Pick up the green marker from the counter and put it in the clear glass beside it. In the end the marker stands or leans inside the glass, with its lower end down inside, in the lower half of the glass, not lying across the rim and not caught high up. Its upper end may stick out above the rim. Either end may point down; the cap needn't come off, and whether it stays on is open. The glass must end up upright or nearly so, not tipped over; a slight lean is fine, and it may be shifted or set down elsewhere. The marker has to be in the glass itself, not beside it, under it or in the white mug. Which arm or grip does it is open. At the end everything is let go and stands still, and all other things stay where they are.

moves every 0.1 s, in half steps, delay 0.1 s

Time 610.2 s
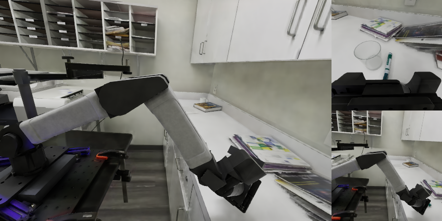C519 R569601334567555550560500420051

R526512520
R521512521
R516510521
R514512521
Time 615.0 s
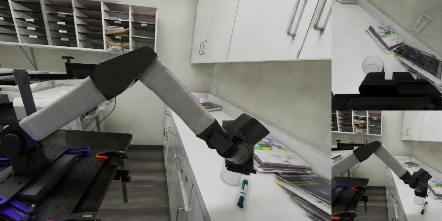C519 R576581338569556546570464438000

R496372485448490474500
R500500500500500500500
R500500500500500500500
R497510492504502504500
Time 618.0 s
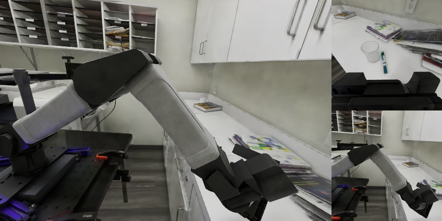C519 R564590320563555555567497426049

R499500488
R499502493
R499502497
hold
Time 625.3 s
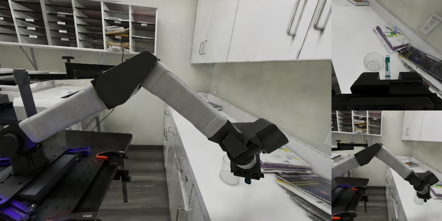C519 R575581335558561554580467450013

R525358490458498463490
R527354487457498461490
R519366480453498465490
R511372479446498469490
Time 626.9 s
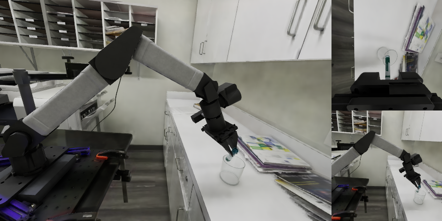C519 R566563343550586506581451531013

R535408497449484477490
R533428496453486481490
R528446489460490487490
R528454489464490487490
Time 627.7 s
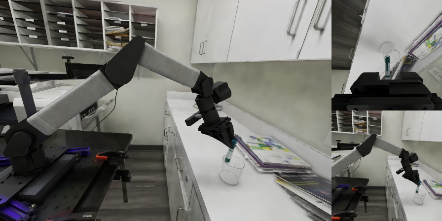C519 R568559348550586486573467560013

R527444487488502483490
R526444484493504483490
R526444484496504482490
R525444486496504482490
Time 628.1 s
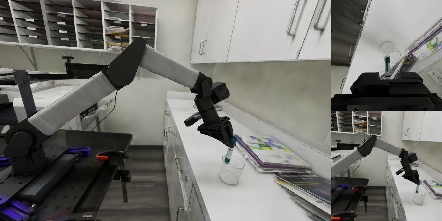C519 R568559348550585483572470563013

R524448487497502483490
R520454492500502487490
R510466494500502491490
R505474498
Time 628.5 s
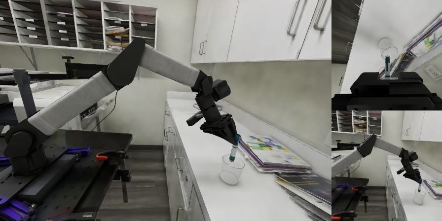C519 R570555348554582481571468563013

R501482498
R502482501
R502484501
R502484501
R502484501
R502484501
R502486501
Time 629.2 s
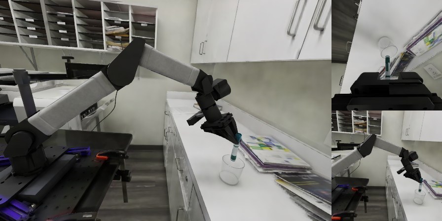C519 R570554347555581481570467563013

R500490500
R500496500
hold
R497506501
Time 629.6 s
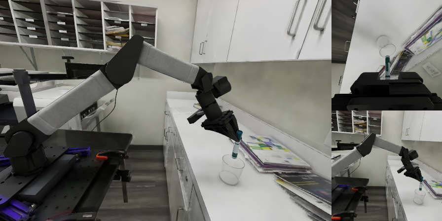C519 R571552348556580481570466563013

R497508501
R498508499
R497508501
R497508501
R497508501
R506536505
R513564509498498504490
R512568508499498506490
R509602509497498510490
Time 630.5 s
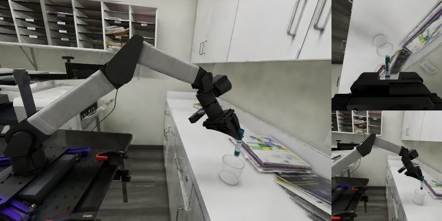C519 R572551348559579482569462562013

R510622512496498512490
R506620510496498513490
R500618509495498515490
R504600511497498510490
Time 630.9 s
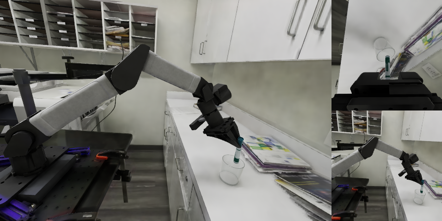C519 R574562349558580482569464563013

R505586512498498508490
R504580509498498508490
R501574507496498507490
R499574506496500507490
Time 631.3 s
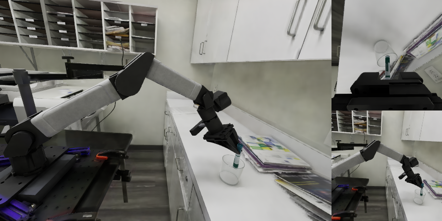C519 R576566349558579482569463562013

R497574505497500510490
R496578504496500512490
R495580506497500510490
R493578505497500510490
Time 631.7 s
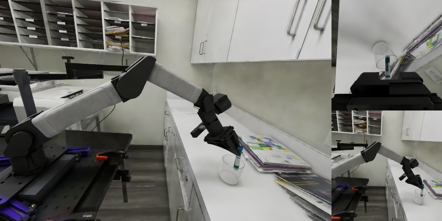C519 R577568350559579482569463562013

R493572505496500509490
R491570504497500510490
R491564504497500510490
R493560505496500509490
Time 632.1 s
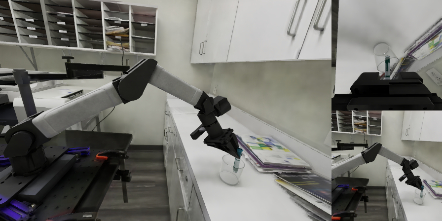C519 R577571350558579482569463562013

R493558505496500507490
R491560504496500509490
R487556503497500510490
R491538504496500507490
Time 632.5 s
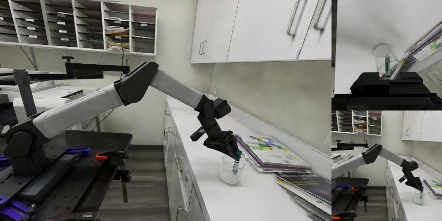C519 R576576350556581482570466563013

R496512503
R501494503
R500494500
R499498497
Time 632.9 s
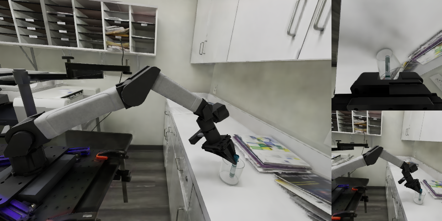C519 R576578351556581481570467563013

hold
hold
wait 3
R501498498501500498520
R501498498501500498520
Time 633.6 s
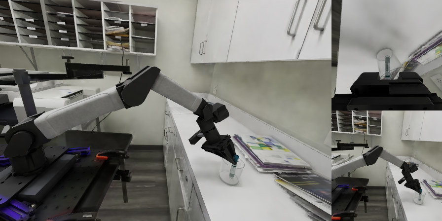C519 R576578351555581481570467563013

R501498498500500500519
hold
hold
hold
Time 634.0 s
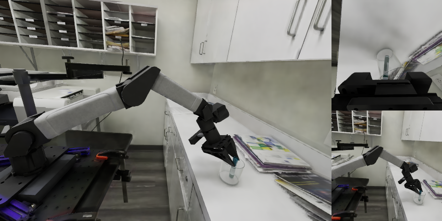C519 R576578351555581481570467563033

R506472501503500495500
R510448503504500491500
R513416504507500486500
R519384507508500479500
R508352502508500479513
R495336497508500479513
R476368490505500489535
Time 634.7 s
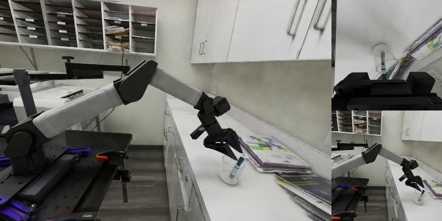C519 R577568351560578483568462562044

R464416487501500498526
R461462485499500506516
R462488486497500510500
R467490486498500508500
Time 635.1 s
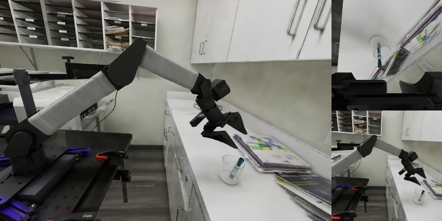C519 R574555350562577483567459562075

R472474488
R476460490500500500500
R479454492501500498500
R478456491500500500500
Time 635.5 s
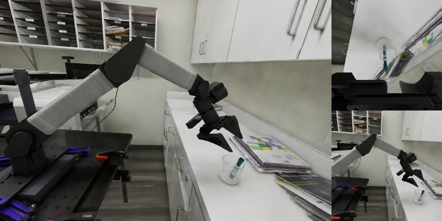C519 R570556348559579482569463563075

R479466492
R485472495
R489474495
R489474495
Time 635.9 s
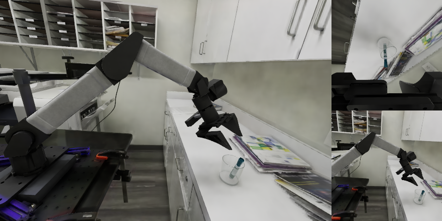C519 R569555348558579482569464563075

R489474495
R489474495
R493476496
R496482498
R498492499
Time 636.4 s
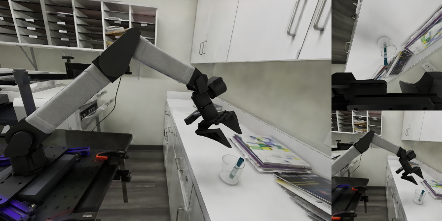C519 R568551348559579482569463563075

R498504499
R498508499
R500506500
R500506500
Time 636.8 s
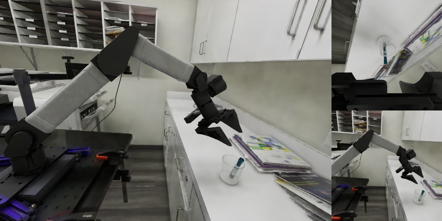C519 R568551348559579482569463563075

R500506500
R500504500
R500504500
R500504500
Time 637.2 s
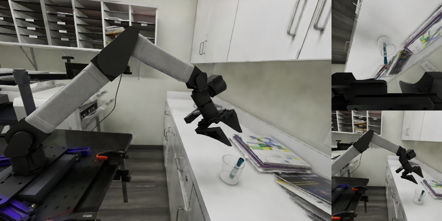C519 R568551348559579482569463563075

R500504500
R500504500
R500504500
R500504500
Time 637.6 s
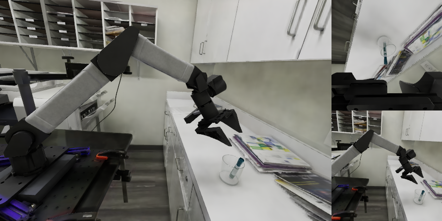C519 R568551348559579482569463563075

R500504500
hold
hold
R500504500
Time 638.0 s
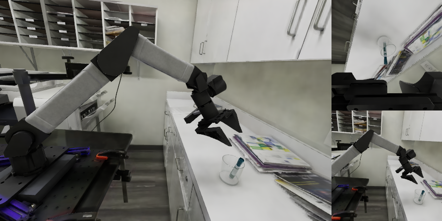C519 R568551348559579482569463563075

R500504500
done
